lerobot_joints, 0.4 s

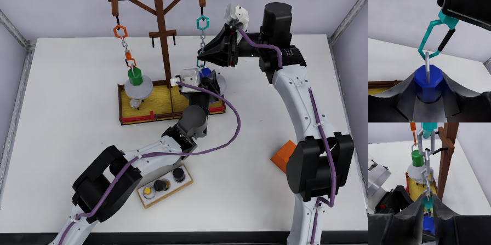R joints 7 129 118 -11 -76 -22, 513 -72 266, 9 99 -9, 100 -9 0, 13. L joints -47 138 91 55 -40 -19, 515 -87 162, 99 -10 11, -14 -91 40, 36. Camera 68 -35 899, 37 2 -93, 0 -100 -2
{"right_j1.pos": 7.3, "right_j2.pos": 128.8, "right_j3.pos": 117.6, "right_j4.pos": -11.4, "right_j5.pos": -76.2, "right_j6.pos": -21.7, "right_grip.pos": 15, "left_j1.pos": -47.0, "left_j2.pos": 138.5, "left_j3.pos": 91.4, "left_j4.pos": 55.3, "left_j5.pos": -40.5, "left_j6.pos": -18.7, "left_grip.pos": 42}

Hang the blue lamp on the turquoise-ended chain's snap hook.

{"right_j1.pos": 7.7, "right_j2.pos": 129.4, "right_j3.pos": 118.2, "right_j4.pos": -12.4, "right_j5.pos": -75.4, "right_j6.pos": -22.2, "right_grip.pos": 0, "left_j1.pos": -46.9, "left_j2.pos": 138.0, "left_j3.pos": 91.1, "left_j4.pos": 55.2, "left_j5.pos": -40.7, "left_j6.pos": -18.8, "left_grip.pos": 0}
